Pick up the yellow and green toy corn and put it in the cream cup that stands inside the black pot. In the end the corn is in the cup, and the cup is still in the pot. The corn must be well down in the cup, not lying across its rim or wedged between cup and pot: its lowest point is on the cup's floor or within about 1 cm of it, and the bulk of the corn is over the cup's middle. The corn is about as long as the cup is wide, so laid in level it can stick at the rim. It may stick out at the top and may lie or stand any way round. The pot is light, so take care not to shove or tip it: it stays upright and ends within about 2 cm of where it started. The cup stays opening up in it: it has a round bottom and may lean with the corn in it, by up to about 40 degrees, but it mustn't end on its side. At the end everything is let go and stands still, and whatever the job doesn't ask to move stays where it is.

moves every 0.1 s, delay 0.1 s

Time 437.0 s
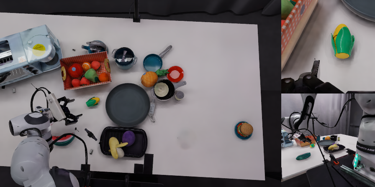C579 R416809293563570535550499413088e427676207

hold
hold
hold
hold
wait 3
R510509505499500500482
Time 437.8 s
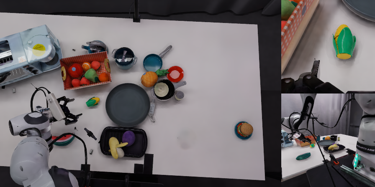C579 R416809293563569535549500413088e427677207

R519519511499501500482
R525527515499501501485
R525531516
R519529514499501503500
R514526513499500504500
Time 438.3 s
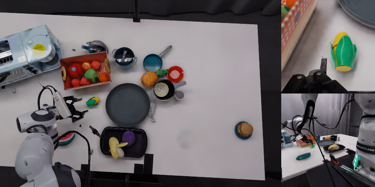C579 R424815297566567534548498412069e427681210

R509521511500500504500
R507518510500499504500
R504515507500499504500
R503513506499499504500
R503513505499500504500
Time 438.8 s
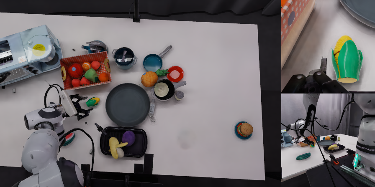C579 R429820299566567535548498412069e428685213

R503512505499500504500
R504513506499499505500
R504513506499499505500
R504512505499499505500
R502510503499499504500
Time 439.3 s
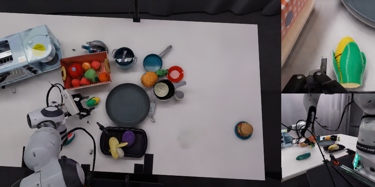C579 R431822301566567534548498412069e428687215

R499508502499499504500
R498507502499500504460
R497506502499500504460
R498506501499500504460
R499506500499500504460
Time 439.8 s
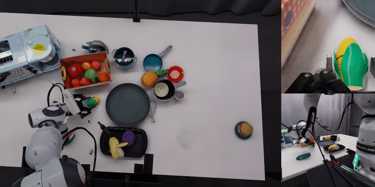C579 R431823302565567535548499412052e429687215

R499505499499500503460
R499505498499500502460
R499505497499500502460
R499505497
R499505497
R499505497
R499505497
R498505497
R498505496
R498505496
R498505496
R498505496
R498505496
R498505496
R498505496
R503488497
R508472498
R517452498500506507490
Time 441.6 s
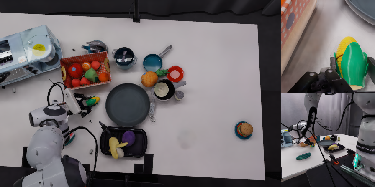C579 R431823303564569535547500412047e430686215

R526434497500511511490
R533427496500515515490
R537427494500516516490
R540437491500517517490
R539447488500517517490
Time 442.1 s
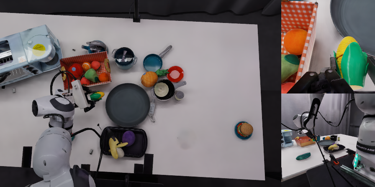C579 R440806307558576528534509406047e439676210

R539458488500517517490
R538466489500517517490
R526476488500512512490
R526480490500511512490
R527482490500513514490
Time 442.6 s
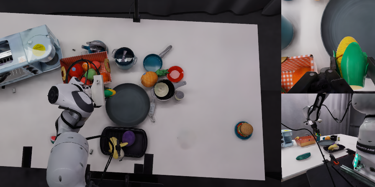C579 R456791308546587519508517402047e450667202

R519486490499509511490
R526486492499511512490
R529486494500512514490
R534488496500515516490
R540488499501516517490
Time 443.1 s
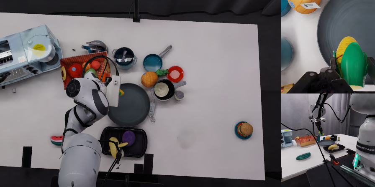C579 R469788308533593513486519403047e457665200

R541490501501516518490
R540493502502516518490
R524496502501510513490
R522499504501510513490
R522501506501511515490
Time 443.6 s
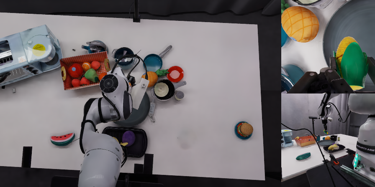C579 R487785309517598511461517410047e466665198

R516501506500508513490
R524501506500509513490
R527502507500510514490
R521502506500509513490
R525502506499509513490
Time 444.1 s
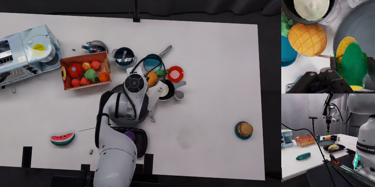C579 R500785311505599514444514418047e473668199

R527502505499509514490
R525501506499508514490
R528502507499507514490
R528503508499506513490
R524504509499504513490
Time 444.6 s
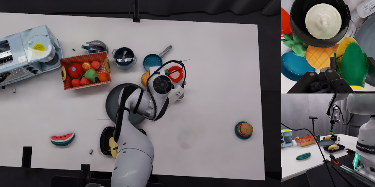C579 R515786313494598517430508429047e481673200

R519504509499503511490
R512504508499500509490
R506503508498498507490
R501502507498497506490
R498501506498496505490
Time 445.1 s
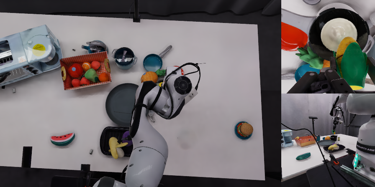C579 R527789314489598518425504434047e488679202

R497501505498496505490
R497500503498496504490
R497500502498496504490
R497500501498496504490
R496500501498496504490
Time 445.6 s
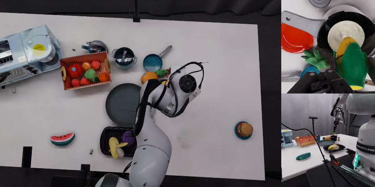C579 R531790316488598518425503434047e490682204

R493500500498496504490
R491499500498495504490
R489498499498495504490
R488497499498496504490
R487497499498496504490
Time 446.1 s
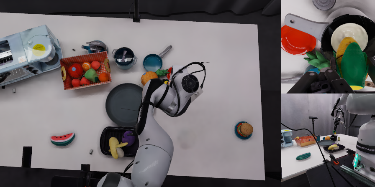C579 R533790316488598518425503434047e491684204

R487497499498496504490
R489498500499497503490
R491499501499498502490
R494500500
R497500500
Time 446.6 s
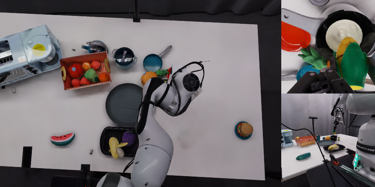C579 R531790316484597517427500432047e491684204

hold
hold
R502501500
R502501499
hold
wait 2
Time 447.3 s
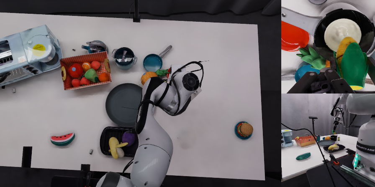C579 R530790316484597516427499432047e491684205

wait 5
R497510506
R493522512
R492536514
R494544515
R499537513
R503534510
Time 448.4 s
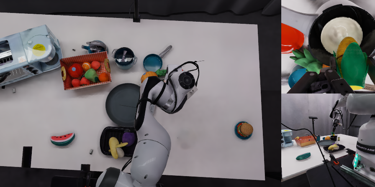C579 R526799318482597515428497430047e491689208

R505528508502501498490
R505523507502501498490
R505521506
R504518506
R504516506
